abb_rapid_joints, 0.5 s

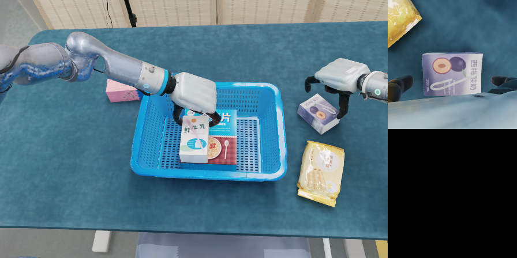R joints 30 -94 68 -58 -56 -23 -76, 501 -252 69, -15 17 -98, 80 60 -2, 96, tips -12 74 136, -19 155 139, -24 80 87, -36 83 68, -53 81 63. L joints -69 -88 -15 -40 -12 -56 120, 413 73 91, -20 10 -97, 3 -99 -11, 61, tips 4 85 128, 19 137 143, 23 75 89, 35 81 71, 51 82 61. Camera 3 -1 712, 53 10 -84, 8 -99 -7
T_ROB_R: MoveAbsJ [29.6,-93.8,67.5,-58.4,-55.7,-23.4,-76.3], vmax, fine, tool0;
T_ROB_R: g_MoveTo 95.6;
T_ROB_R: Set_thumb [-11.7,73.5,135.8];
T_ROB_R: Set_index [-19.1,155.2,139.2];
T_ROB_R: Set_middle [-23.8,79.8,86.5];
T_ROB_R: Set_ring [-35.5,82.7,67.9];
T_ROB_R: Set_little [-52.9,81.3,63.2];
T_ROB_L: MoveAbsJ [-68.6,-88.2,-15.3,-40.3,-12.2,-56.4,120.3], vmax, fine, tool0;
T_ROB_L: g_MoveTo 61.3;
T_ROB_L: Set_thumb [3.8,85.0,127.7];
T_ROB_L: Set_index [18.9,136.8,142.9];
T_ROB_L: Set_middle [23.0,75.4,88.7];
T_ROB_L: Set_ring [34.7,81.2,71.0];
T_ROB_L: Set_little [50.7,81.6,61.0];

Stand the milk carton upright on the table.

T_ROB_R: g_MoveTo 101.2;
T_ROB_R: Set_thumb [-11.7,73.7,135.7];
T_ROB_R: Set_index [-19.1,155.1,139.2];
T_ROB_L: MoveAbsJ [-69.2,-85.7,-15.6,-42.6,-11.9,-56.4,118.6], vmax, fine, tool0;
T_ROB_L: g_MoveTo 16.8;
